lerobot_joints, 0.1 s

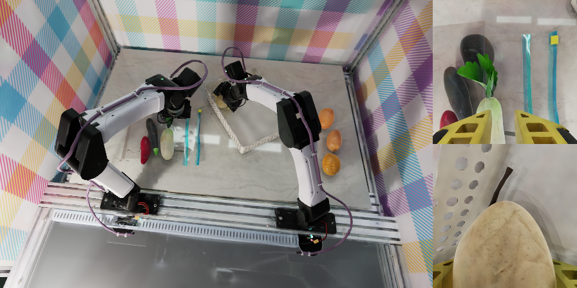R joints 33 132 103 -28 -7 64, 464 21 35, 37 39 -85, -38 -77 -52, 63. L joints -34 86 70 -57 -22 -33, 305 182 147, 42 17 -89, 9 -98 -15, 18. Camera -185 3 860, 47 3 -88, 10 -100 2
{"right_j1.pos": 33.4, "right_j2.pos": 132.3, "right_j3.pos": 102.6, "right_j4.pos": -28.5, "right_j5.pos": -7.5, "right_j6.pos": 63.8, "right_grip.pos": 63, "left_j1.pos": -33.6, "left_j2.pos": 86.3, "left_j3.pos": 70.4, "left_j4.pos": -57.2, "left_j5.pos": -22.5, "left_j6.pos": -33.4, "left_grip.pos": 18}

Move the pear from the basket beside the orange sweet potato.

{"right_j1.pos": 31.0, "right_j2.pos": 121.4, "right_j3.pos": 98.4, "right_j4.pos": -36.8, "right_j5.pos": -8.5, "right_j6.pos": 61.0, "right_grip.pos": 23, "left_j1.pos": -33.6, "left_j2.pos": 86.3, "left_j3.pos": 70.4, "left_j4.pos": -57.2, "left_j5.pos": -22.5, "left_j6.pos": -33.4, "left_grip.pos": 18}
